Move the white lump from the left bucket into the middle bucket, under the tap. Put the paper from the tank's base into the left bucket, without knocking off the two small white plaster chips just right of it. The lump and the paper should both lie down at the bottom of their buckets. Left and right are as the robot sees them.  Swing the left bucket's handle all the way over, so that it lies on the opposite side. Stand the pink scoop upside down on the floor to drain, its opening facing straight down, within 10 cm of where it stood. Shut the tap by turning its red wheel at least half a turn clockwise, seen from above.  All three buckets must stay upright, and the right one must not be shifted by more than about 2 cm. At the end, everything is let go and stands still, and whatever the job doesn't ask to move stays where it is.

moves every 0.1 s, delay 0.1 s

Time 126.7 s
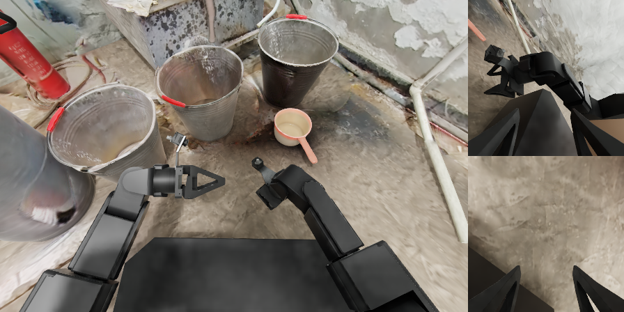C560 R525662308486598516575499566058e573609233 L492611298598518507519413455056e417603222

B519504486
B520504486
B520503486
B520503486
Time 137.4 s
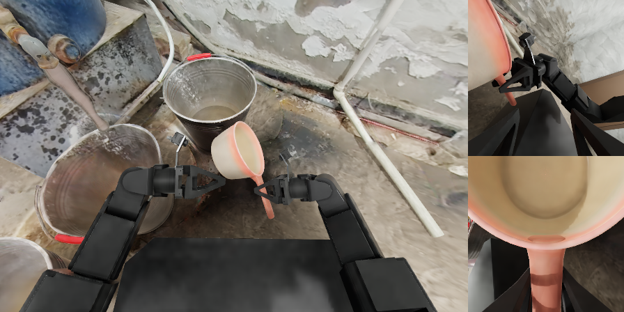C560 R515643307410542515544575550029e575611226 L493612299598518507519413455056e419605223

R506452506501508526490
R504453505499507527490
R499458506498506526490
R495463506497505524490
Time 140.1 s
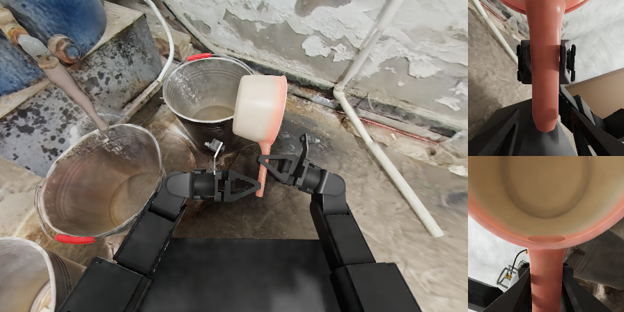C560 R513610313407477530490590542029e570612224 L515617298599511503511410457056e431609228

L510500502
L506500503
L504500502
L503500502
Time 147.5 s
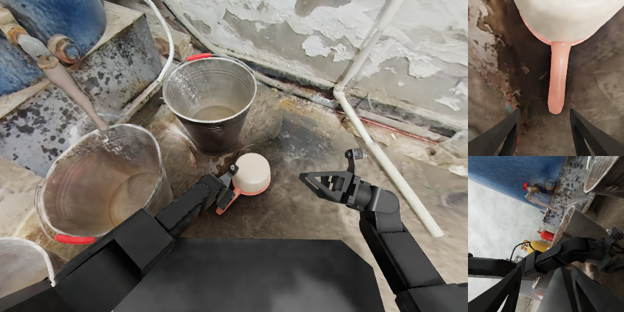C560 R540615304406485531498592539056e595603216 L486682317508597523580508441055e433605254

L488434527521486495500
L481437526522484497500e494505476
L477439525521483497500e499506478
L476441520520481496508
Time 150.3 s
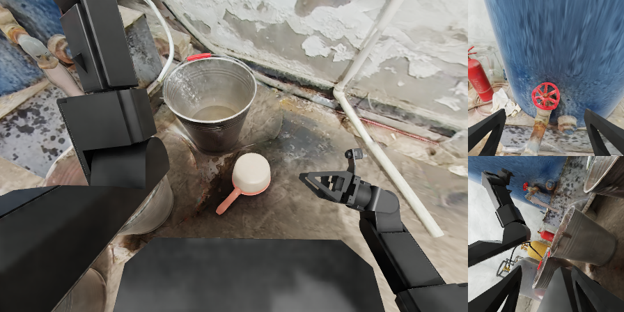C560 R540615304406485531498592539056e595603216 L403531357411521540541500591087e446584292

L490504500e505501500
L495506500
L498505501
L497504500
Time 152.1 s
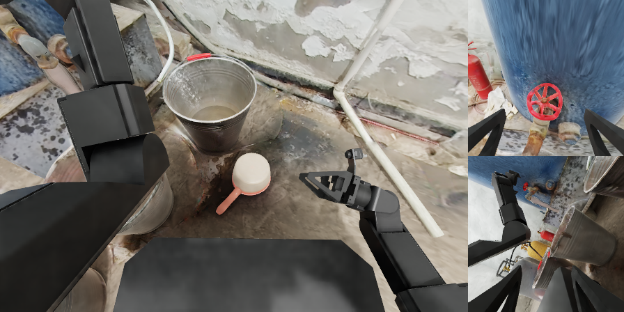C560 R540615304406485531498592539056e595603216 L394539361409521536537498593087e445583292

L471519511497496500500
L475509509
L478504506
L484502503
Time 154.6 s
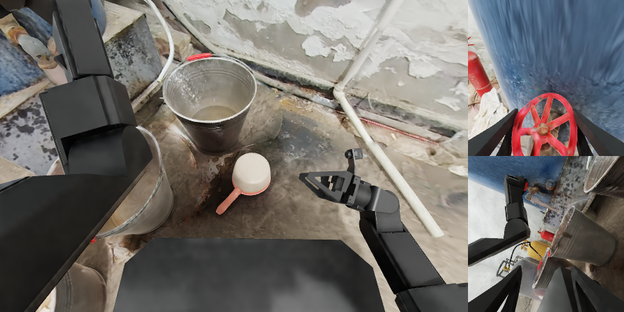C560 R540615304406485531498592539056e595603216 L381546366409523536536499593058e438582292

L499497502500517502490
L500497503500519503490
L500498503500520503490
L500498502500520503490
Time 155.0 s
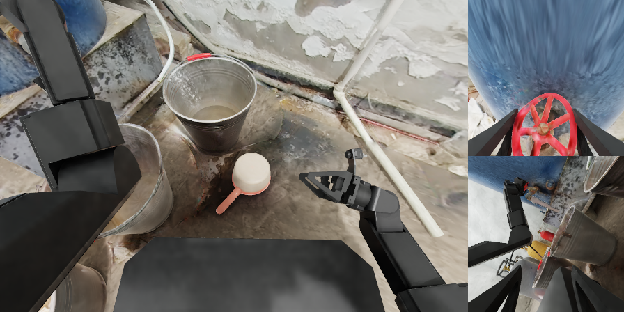C560 R540615304406485531498592539056e595603216 L382546368420524555556499583058e433586286

L500500500500500500490 B500500500
L500500500 B500500500
L501500498
L501500496
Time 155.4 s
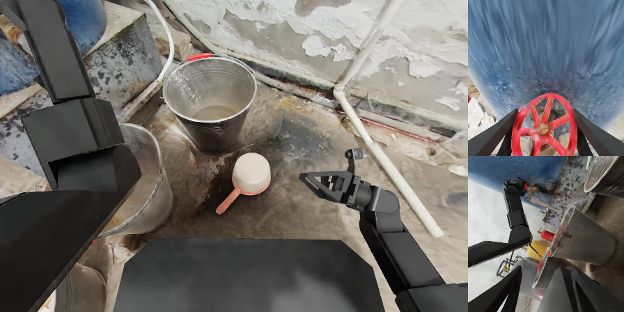C560 R540615304406485531498592539056e595603216 L382546368419524554556500583058e433586286

L501500496
L500501497
L500500497
L500500497
L500500497
L500500497
L501501497500502500490
L501501497500503501490
L501500498501505503490
L500500497501507503490
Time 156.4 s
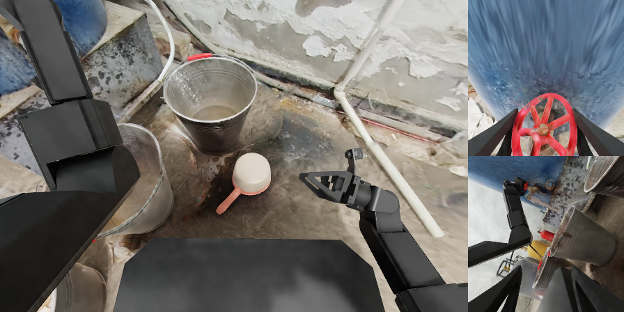C560 R540615304406485531498592539056e595603216 L382546368422525558560499580058e431587285

L500500497501511503490
L501499497501513502490
L501499497501515502490
L501498497501516502490
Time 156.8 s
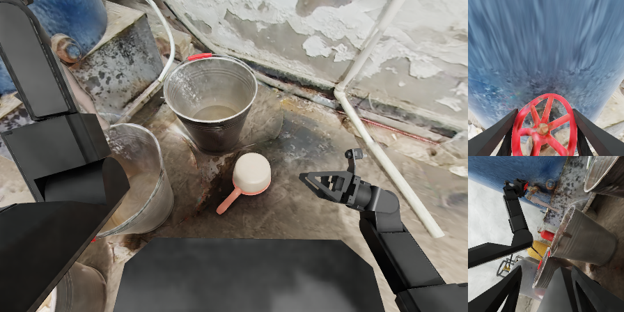C560 R540615304406485531498592539056e595603216 L383546369433524571573500569058e426589280

L500498496501516502490
L501499496501516502490
L500499496501516502490
L501499497501516502490
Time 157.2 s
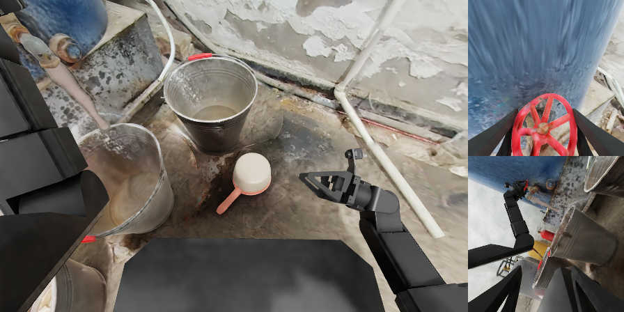C560 R540615304406485531498592539056e595603216 L384546369455524586588500547058e418589274

L500500496501515501490
L501500497501516501490
L501501497500516501490
L500502497500516501490
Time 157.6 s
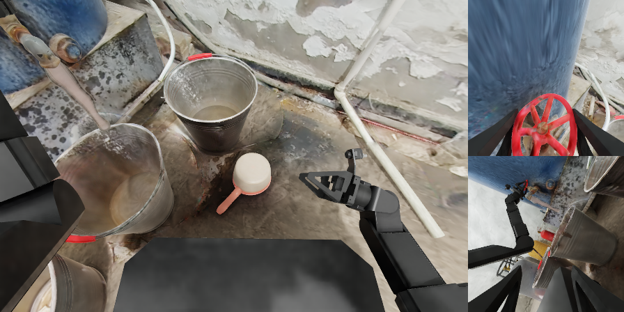C560 R540615304406485531498592539056e595603216 L386546370479523595598500522058e409588268

L501502497500516501490
L500502497500516501490
L501502497500516501490
L501502497500516501490
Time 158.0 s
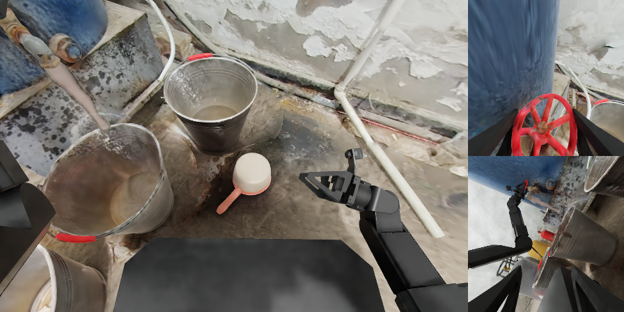C560 R540615304406485531498592539056e595603216 L387546370507523597600500492058e400583264

L501503497500516501490
L502503498499516501490
L502503499499516501490
L503502499499515501490
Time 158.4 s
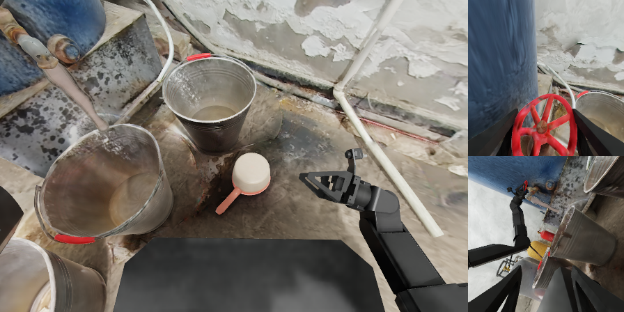C560 R540615304406485531498592539056e595603216 L388546368531521593595500468058e393576262

L502503500499512501490
L502503500499509501490
L502502500498506501490
L502502501498504501490
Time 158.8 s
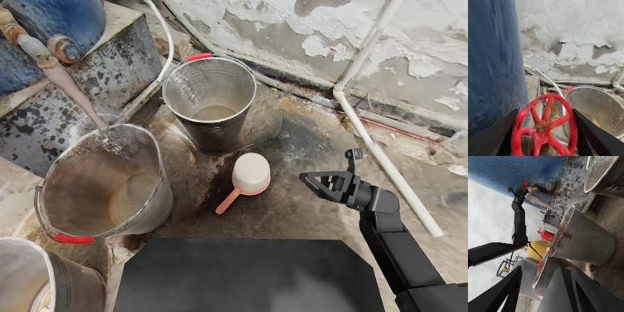C560 R540615304406485531498592539056e595603216 L388546368543521588590500456058e389571263

L502501501499502501514
L502501500500501501514
L502501500500500501511
L501502501
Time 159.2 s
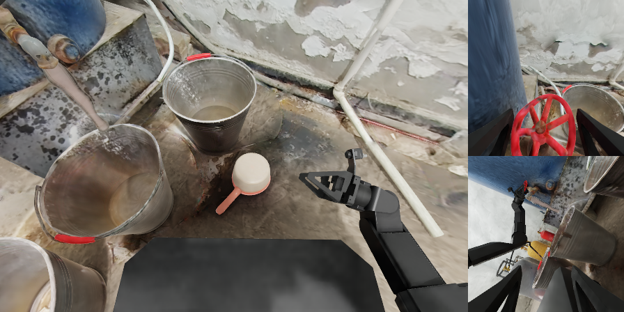C560 R540615304406485531498592539056e595603216 L389546368545522586588500453070e388570264

L502502500
L502502500
L500492497
L499482493
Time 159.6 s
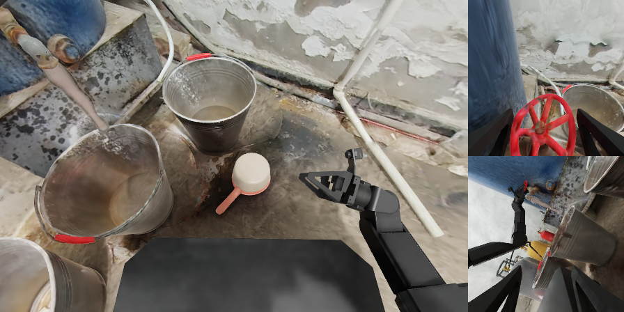C560 R540615304406485531498592539056e595603216 L388546368545524586589499454070e387569263

L498469487e489489494
L497462484502501502500
L497475480502492503500
L499487479503482502500
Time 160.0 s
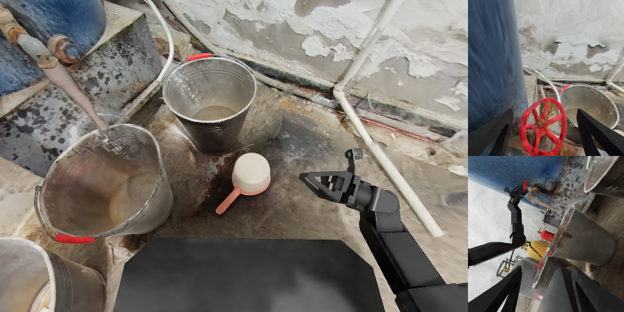C560 R540615304406485531498592539056e595603216 L384534363540523589591498459070e386569260

L509501482501475503500
L516504492501471502500
L523493493505471501500
L521492492504470501500
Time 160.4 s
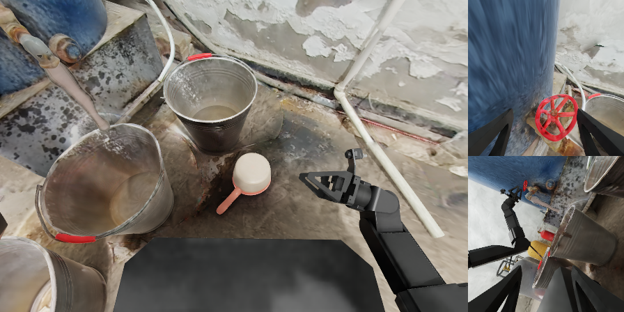C560 R540615304406485531498592539056e595603216 L382536360500525597600500500070e393578259

L524495494503470501505
L527496498503470501505
L530491502504471500508
L528492504503470500506
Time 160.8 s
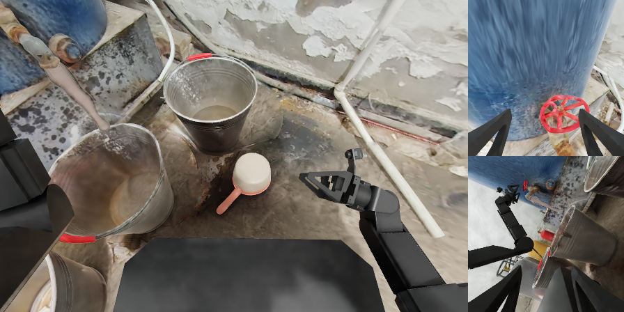C560 R540615304406485531498592539056e595603216 L385536356449524583586503551075e409587269

L527496508502473499509
L524505514500476497506
L517510514498479497508
L517510516497484497506e548492528
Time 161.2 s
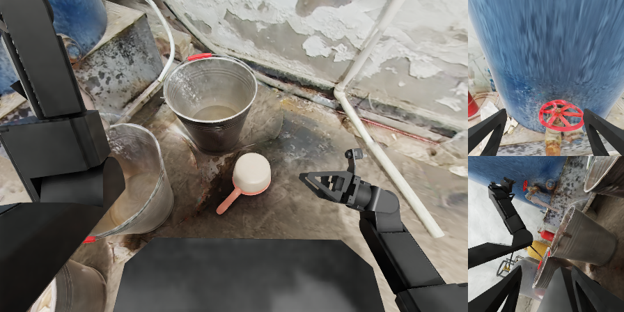C560 R540615304406485531498592539056e595603216 L392532355418519554555499584086e427586284

L510508511497491498500e533496517
L506511510499499495500
L496506501
L495504500
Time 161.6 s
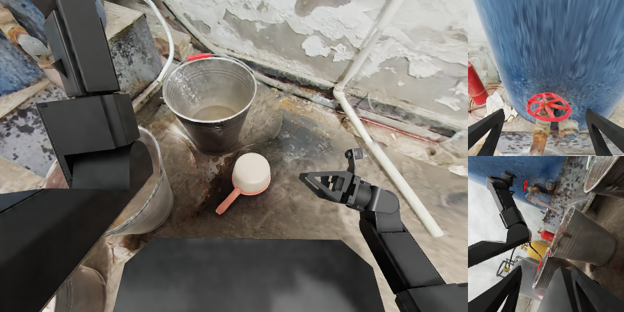C560 R540615304406485531498592539056e595603216 L397533358413521545546500589089e438584290

L496504500
L496504500
L497502500
hold
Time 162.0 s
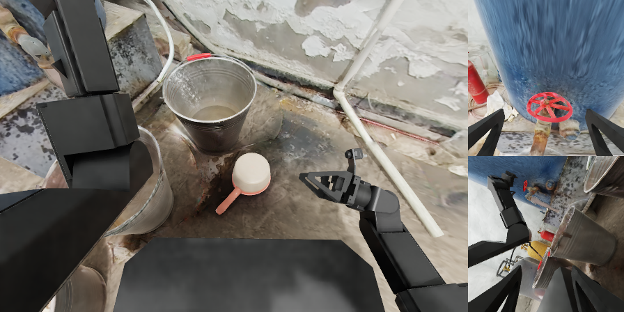C560 R540615304406485531498592539056e595603216 L396534358413522544545500589089e438584290

hold
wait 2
L499504501500501500511
L498507502500501500511
L494518505499502499506
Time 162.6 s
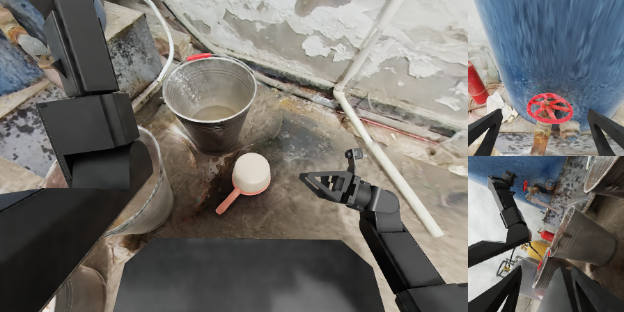C560 R540615304406485531498592539056e595603216 L395533359413521544545500589097e438584290

L491528509498503499500e504511490
L485533510497502500500e501511489
L484538513497503498500
L485528512496502499500
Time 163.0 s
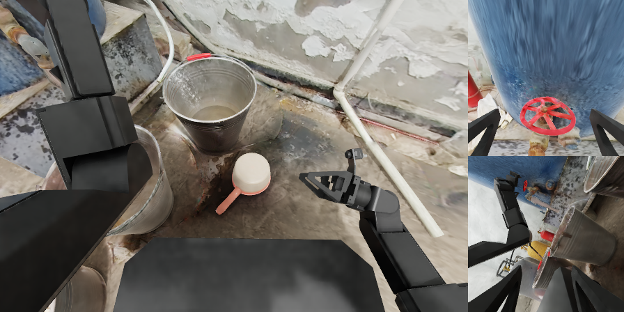C560 R540615304406485531498592539056e595603216 L391539363415520548549498587099e437585289

L482519507496500499500
L487512505
L493509504
L498505503
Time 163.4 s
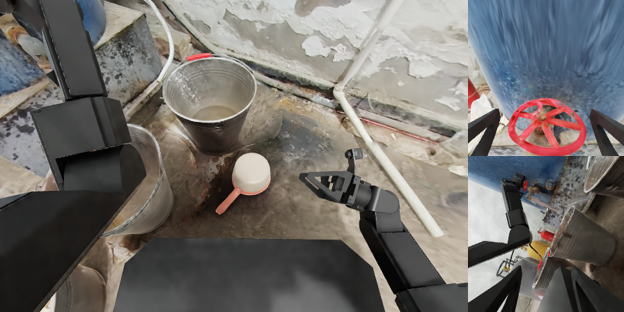C560 R540615304406485531498592539056e595603216 L385544366415522548549501587099e435586288

L499503502
L500501501500500500463
L500501501500500500463
L501501501500500500478
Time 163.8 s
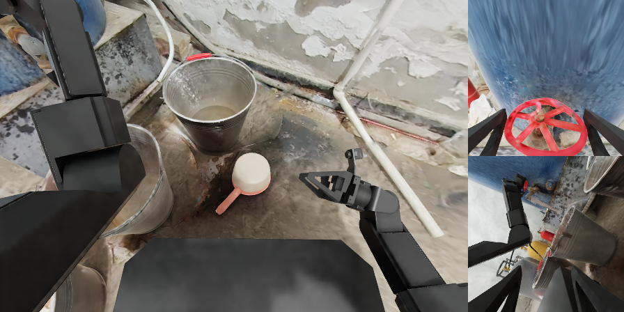C560 R540615304406485531498592539056e595603216 L384545366415522548549501587078e434586287

L501501500500500500485
L501501500500501500485
L501501501500501500485
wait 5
L501501500501502500490
L501501500501506500490
L502502500501509499490
L502502499501511499490
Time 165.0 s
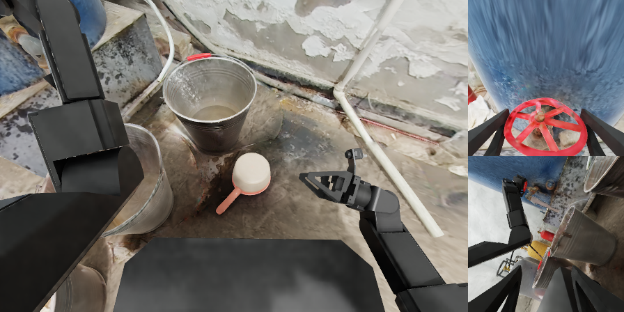C560 R540615304406485531498592539056e595603216 L385545366418522553554501584078e432587285

L501501498501513500490
L501501498501515500490
L501502497501516500490
L501502497501516500490
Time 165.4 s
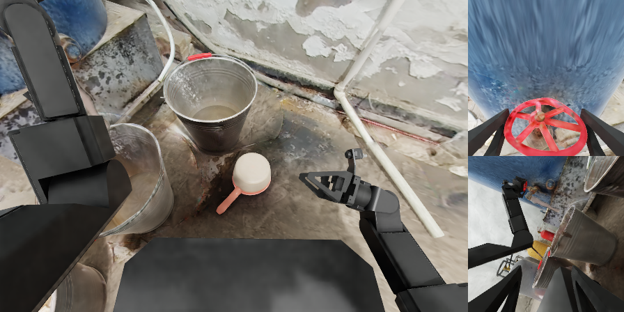C560 R540615304406485531498592539056e595603216 L386545367430522567569501572078e427589280

L501502497501516500490
L501502497501516500490
L501502497501515500490
L501502497501515500490
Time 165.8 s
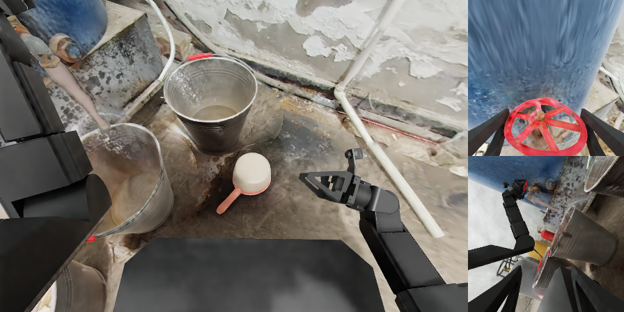C560 R540615304406485531498592539056e595603216 L386545367448522583585501553078e419590273

L502502497500516500490
L502502497500516500490
L502502497500515500490
L502503497500515500490
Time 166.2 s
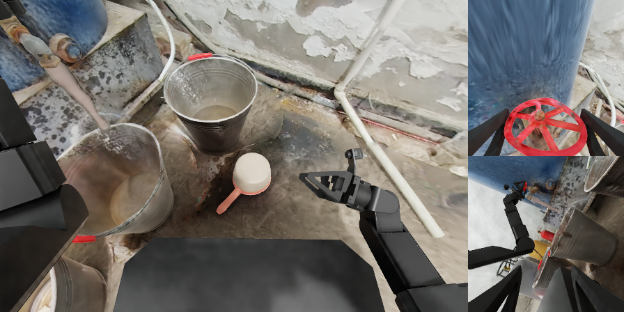C560 R540615304406485531498592539056e595603216 L387545367470523593595501531078e410589267

L502503497500516500490
L501503497500516500490
L501504498500515500490
L501504497500515500490
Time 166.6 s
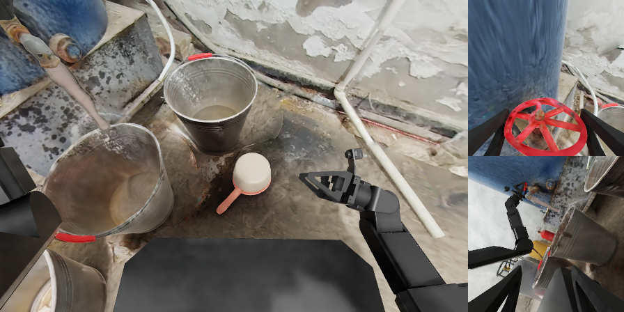C560 R540615304406485531498592539056e595603216 L387545367493523597600501507078e402586262

L501504497500516499490
L501504497500516499490
L501504498500515500490
L501505498499516500490
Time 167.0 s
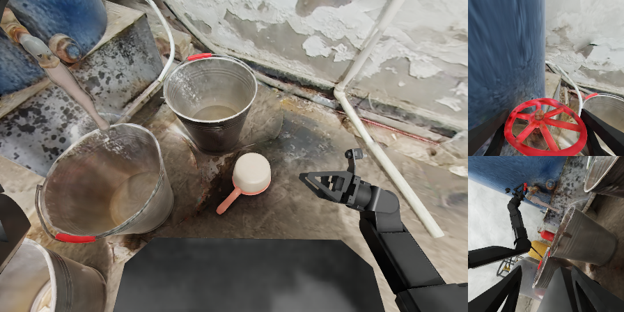C560 R540615304406485531498592539056e595603216 L388545366516521596599501484078e395580259

L502505499498517500490
L502504499498515500490
L503504500498514500490
L503504500499512500490
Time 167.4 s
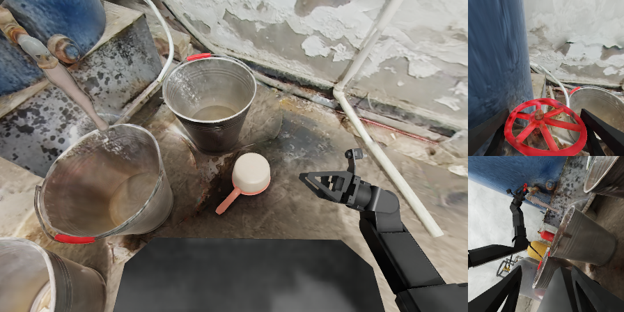C560 R540615304406485531498592539056e595603216 L387545365537522591593501462078e388573258

L503505500499509500490
L503504500499506500490
L504503500499505500490
L504503500499503500490
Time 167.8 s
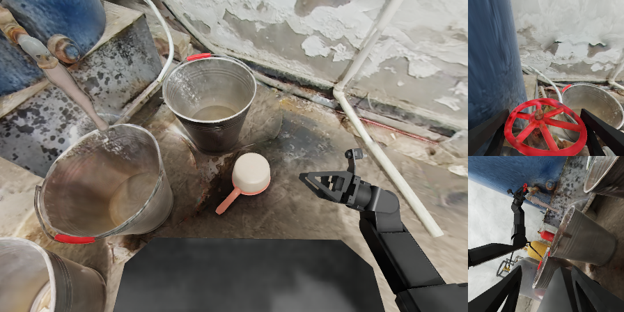C560 R540615304406485531498592539056e595603216 L387545365547521586588501452078e385569260

L504503500
L504503500
L505503500
L505503500
L504503500
L504503500
L504503500
L504503500499501500514
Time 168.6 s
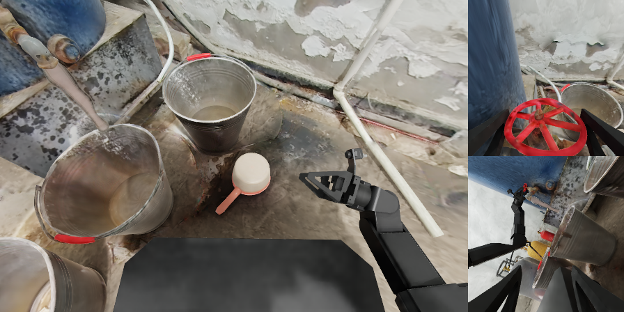C560 R540615304406485531498592539056e595603216 L387545365547522586588501452078e385568260

L504503500499502500514
L504503500499501501511
L501502501
hold
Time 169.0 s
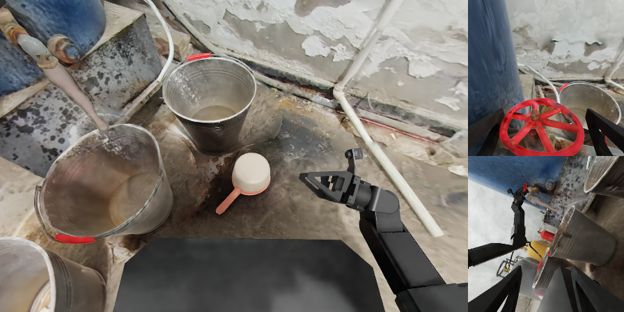C560 R540615304406485531498592539056e595603216 L388546365548522585587500451090e385568260

hold
L499496499501500500500
L497492497502499500500
L495482493
L495474489
L495468484
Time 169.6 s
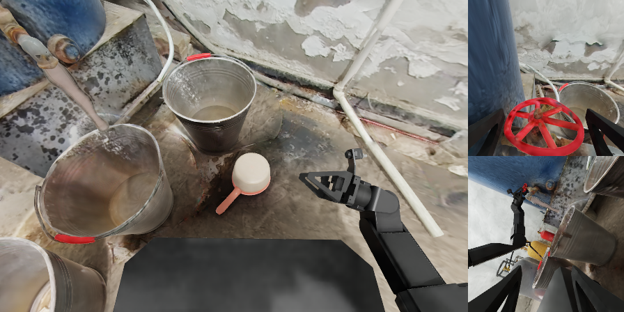C560 R540615304406485531498592539056e595603216 L387544363548523585587499451090e384567259

L495468481503500501500
L491484471500499500500
L487502462497498500500
L481534456490498501493
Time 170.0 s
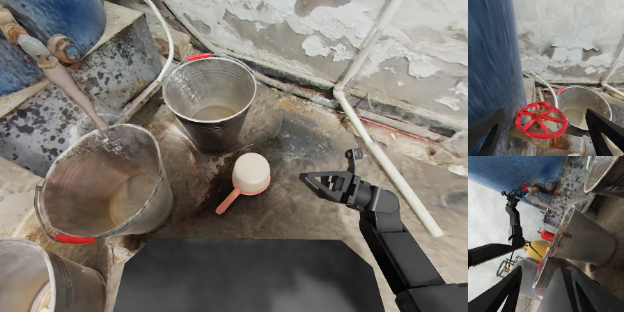C560 R540615304406485531498592539056e595603216 L384534355547522585588498452090e381565253

L479548456486498500493
L476554457484496499491
L477553458485496499495
L477552458484497500492e492492454
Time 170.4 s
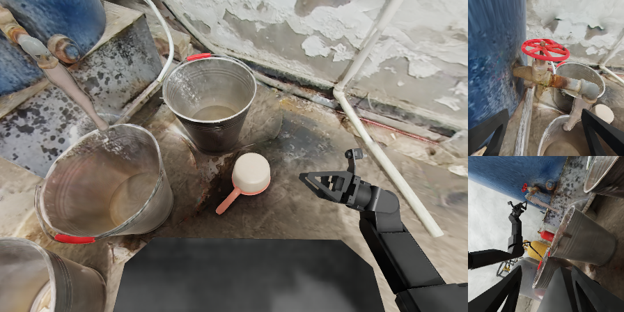C560 R540615304406485531498592539056e595603216 L374553338544539581589488457079e378567236

L476552458483496500494e490485455
L471553455481494501492
L472552455483494499495
L472551451482493499492e497485465
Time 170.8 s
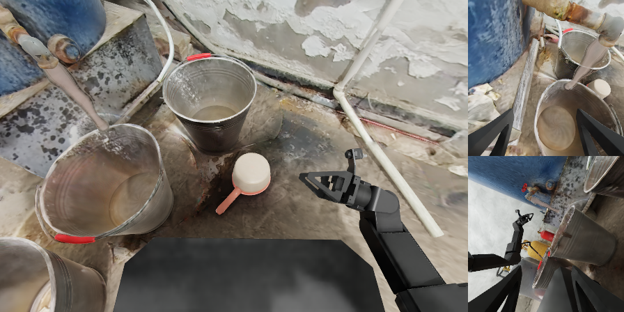C560 R540615304406485531498592539056e595603216 L366573322540558571591481465068e375563220

L472550449481492498494e496480464
L471548444479492501491
L471540445482491501494
L474539441482490501491e500481469
